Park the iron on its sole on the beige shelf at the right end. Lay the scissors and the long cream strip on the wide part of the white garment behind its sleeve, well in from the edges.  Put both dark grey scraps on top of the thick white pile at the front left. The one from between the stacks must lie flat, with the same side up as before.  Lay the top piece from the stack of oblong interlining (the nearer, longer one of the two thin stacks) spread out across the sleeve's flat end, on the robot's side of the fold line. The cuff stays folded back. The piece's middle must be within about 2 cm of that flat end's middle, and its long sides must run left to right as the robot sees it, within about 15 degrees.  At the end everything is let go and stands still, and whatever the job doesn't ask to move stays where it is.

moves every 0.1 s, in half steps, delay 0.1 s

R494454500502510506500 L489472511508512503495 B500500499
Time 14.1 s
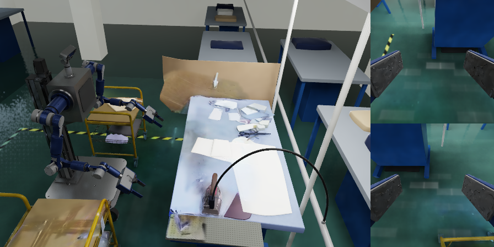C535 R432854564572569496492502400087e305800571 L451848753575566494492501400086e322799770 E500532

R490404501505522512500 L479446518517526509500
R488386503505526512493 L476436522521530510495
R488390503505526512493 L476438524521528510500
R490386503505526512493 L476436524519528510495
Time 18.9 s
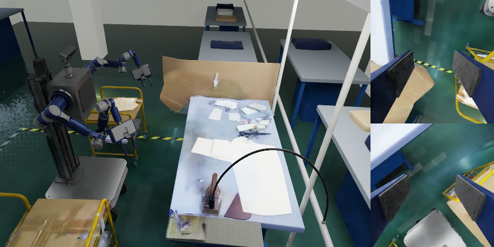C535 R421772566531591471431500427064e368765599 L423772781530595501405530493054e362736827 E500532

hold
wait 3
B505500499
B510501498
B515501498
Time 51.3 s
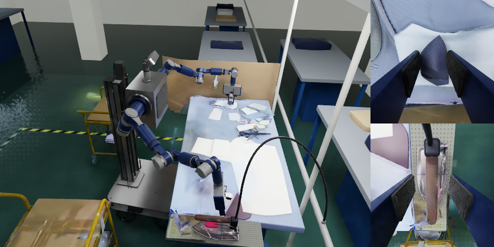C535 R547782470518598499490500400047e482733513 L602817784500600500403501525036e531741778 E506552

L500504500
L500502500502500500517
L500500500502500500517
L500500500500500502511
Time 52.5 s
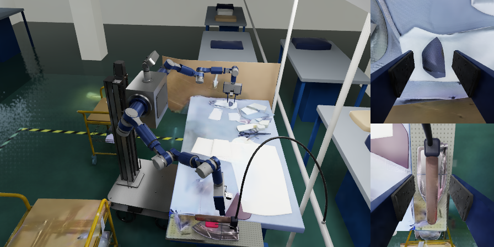C535 R547782470518598499490500400047e482733513 L602811784500600500403499526052e532738778 E506552

L502434500
L502462500
L500490500
hold
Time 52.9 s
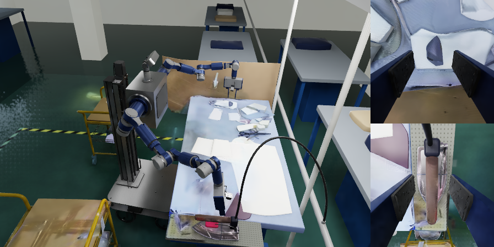C535 R547782470518598499490500400047e482733513 L602800784500600500403500526052e532734779 E506552

hold
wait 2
L498502498e496506502
L487512494496496500500e491520507
L473522489492490503500e482538514
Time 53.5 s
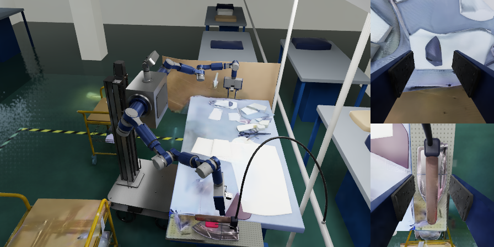C535 R546782470518598499490500400047e482733513 L602801783500600500403500525052e531736780 E506552

L458530489493484505500e474550517
L447532492493480505500e464562520
L436530502493476505500e455568524
L427526513495472505500e445568527
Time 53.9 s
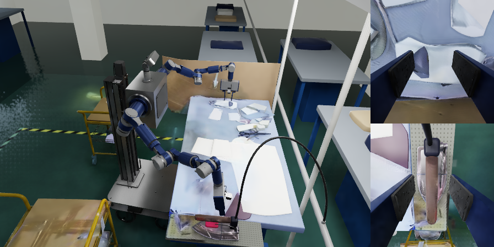C535 R546782469518598499490500400047e482733512 L594806781498600494401499515052e527744783 E506552

L421520526499472504500e439564530
L416512537502470502500e433560530
L413504543506468501500e431554529
L415498547508470501500e433544526
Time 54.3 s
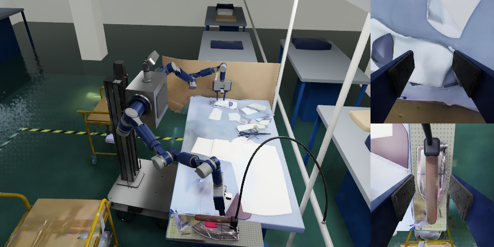C535 R546783469518598499490500401047e482733512 L579809785498600492400498493052e515758789 E506552

L423492546508474499500e438534524
L434490540510480499500e448524518
L448492533508484499500e460516515
L470496518504490500500e477508509
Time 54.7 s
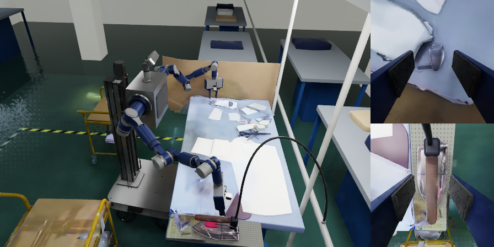C535 R546783469518598499490500400047e482733512 L561807795500600499404500472052e501766794 E506552

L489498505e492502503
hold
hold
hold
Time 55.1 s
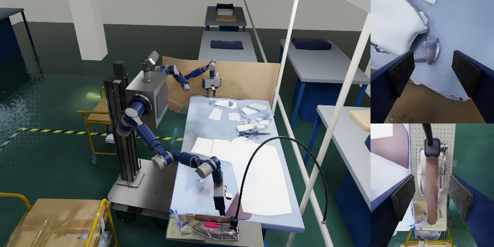C535 R547783470518598499490500400047e482733513 L558806797500600500405500469052e499767795 E506552

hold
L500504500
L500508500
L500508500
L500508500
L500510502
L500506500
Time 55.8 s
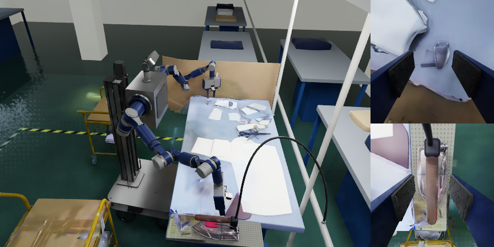C535 R547783470518598499490500400047e482733513 L558807797500600500405500469052e498767795 E506552

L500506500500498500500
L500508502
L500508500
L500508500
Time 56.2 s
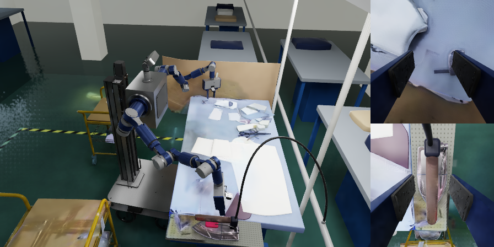C535 R547783470518598499490500400047e482733513 L558809797500600500405500468052e498768795 E506552

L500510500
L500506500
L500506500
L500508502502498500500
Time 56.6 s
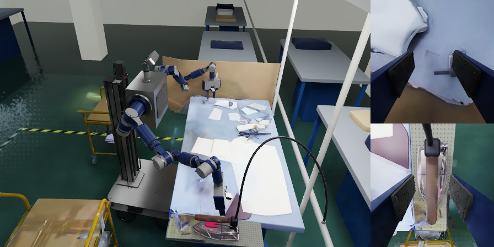C535 R547783470518598499490500400047e482733513 L558810797500600500405500468052e497768795 E506552

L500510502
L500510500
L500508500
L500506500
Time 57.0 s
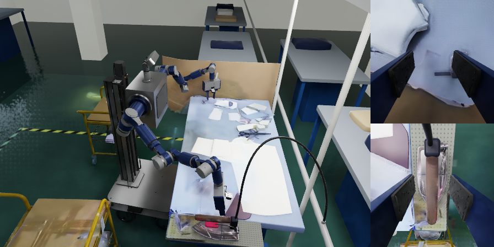C535 R547783470518598499490500400047e482733513 L558812798501600501406501467052e496769794 E506552

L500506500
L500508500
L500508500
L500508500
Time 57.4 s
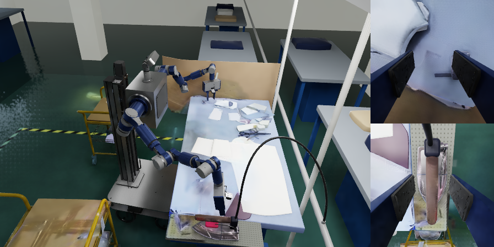C535 R547783470518598499490500400047e482733513 L558813798501600501406501467052e496769794 E506552

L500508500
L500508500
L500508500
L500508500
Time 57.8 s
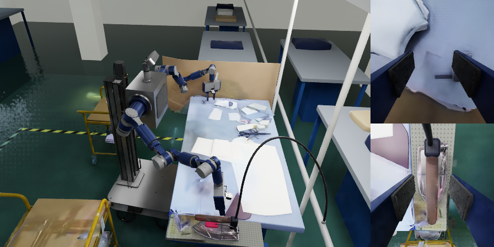C535 R547783470518598499490500400047e482733513 L559815798501600501406501467052e495770794 E506552

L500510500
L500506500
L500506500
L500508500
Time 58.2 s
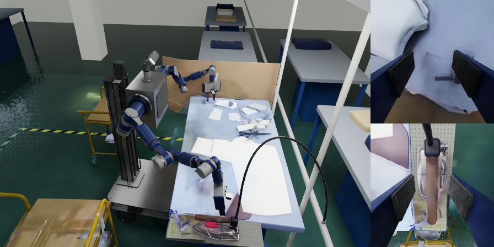C535 R547783470518598499490500400047e482733513 L559816798501600501406501467052e495770794 E506552

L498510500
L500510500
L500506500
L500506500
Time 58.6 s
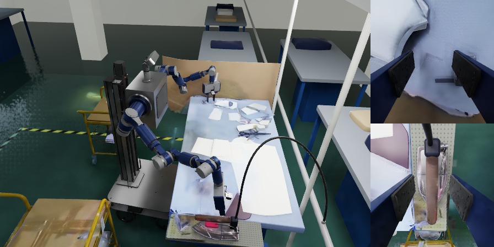C535 R547783470518598499490500400047e482733513 L559818798501600501406501467052e494771793 E506552

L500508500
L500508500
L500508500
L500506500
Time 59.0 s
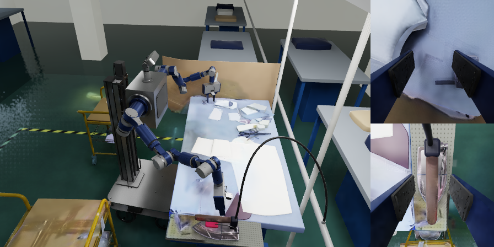C535 R547783470518598499490500400047e482733513 L559820798501600501406501467052e494772793 E506552

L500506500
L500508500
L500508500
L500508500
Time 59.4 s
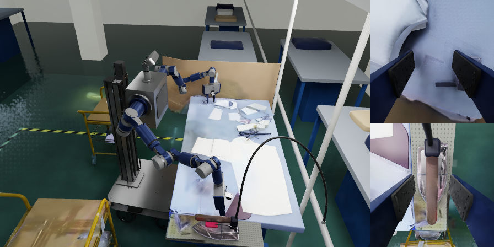C535 R547783470518598499490500400047e482733513 L559821798501600501406501467052e494772793 E506552

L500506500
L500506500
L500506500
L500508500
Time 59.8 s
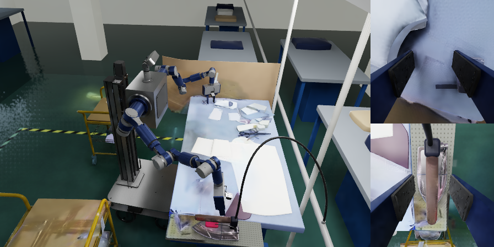C535 R547783470518598499490500400047e482733513 L559822798501600501406501467052e493772793 E506552

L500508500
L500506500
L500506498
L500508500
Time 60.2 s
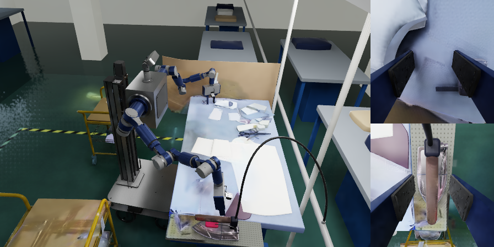C535 R547783470518598499490500400047e482733513 L559824798501600501406501467052e493773793 E506552

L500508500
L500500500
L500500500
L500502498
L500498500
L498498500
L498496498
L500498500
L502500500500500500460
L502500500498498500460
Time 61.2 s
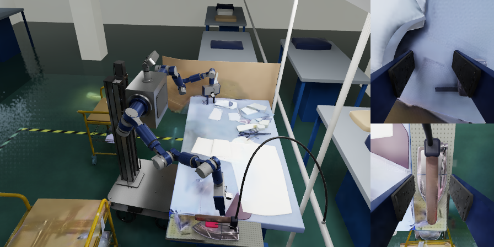C535 R547783470518598499490500400047e482733513 L558824798501600501406501467041e493773793 E506552

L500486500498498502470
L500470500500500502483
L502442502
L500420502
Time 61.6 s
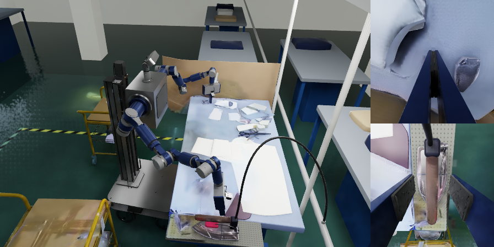C535 R547783470518598499490500400047e482733513 L558820798499600500406499466000e495771793 E506552

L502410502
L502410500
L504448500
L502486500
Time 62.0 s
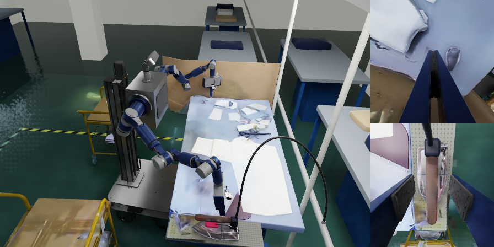C535 R547783470518598499490500400047e482733513 L558803798499600501406500466000e500765795 E506552

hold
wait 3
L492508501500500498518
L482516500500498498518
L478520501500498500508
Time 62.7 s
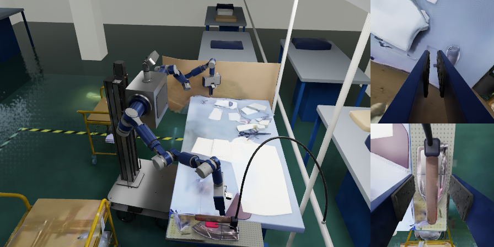C535 R547783470518598499490500400047e482733513 L557802798501600501406501466013e499765795 E506552

L478520501
L482516500
L482516500500498500518
L482516500500498500518
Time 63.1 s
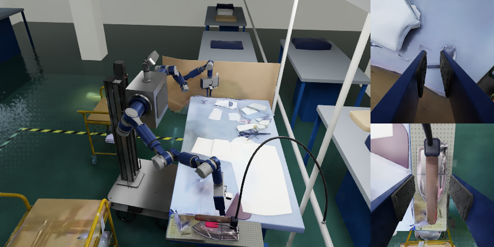C535 R547783470518598499490500400047e482733513 L553806798501600500406501465023e495769795 E506552

L482516500500498500506
L484514502
L486512502
L488512499
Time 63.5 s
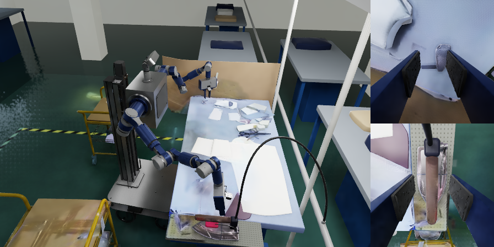C535 R547783470518598499490500400047e482733513 L550809798500600500407501464035e492772794 E506552

L490508499
L490508501500498500518
L490508501500498500518
L492508501500500500506
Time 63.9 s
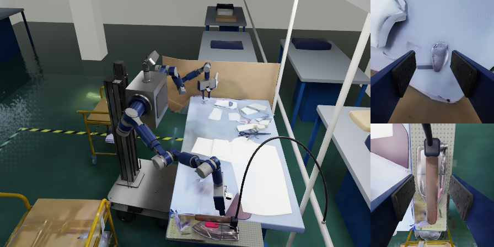C535 R547783470518598499490500400047e482733513 L547811798500600500407501464050e490773794 E506552

L492506501
L492506501
L494506501
L494506499
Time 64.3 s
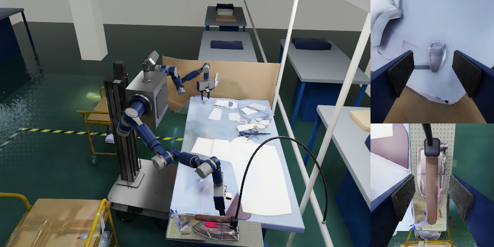C535 R547783470518598499490500400047e482733513 L546812798500600500407501464053e488774793 E506552

L494506499
L494506501
L494506501
L492506501500498500500
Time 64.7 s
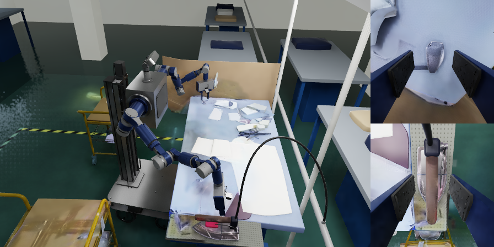C535 R547783470518598499490500400047e482733513 L545813798500600500407501464053e486775793 E506552

L492506501
L494506501
L494506501
L496504500
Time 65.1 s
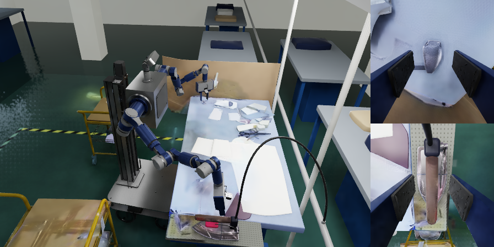C535 R547783470518598499490500400047e482733513 L543814798500600500407501463053e485776792 E506552

hold
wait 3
L500502500
L500506502
L500508502
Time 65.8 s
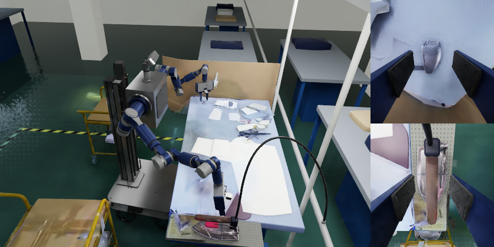C535 R547783470518598499490500400047e482733513 L543815798501600500407501463053e484777792 E506552

L500510502
L500510502
L500508502
L500508500500498502500
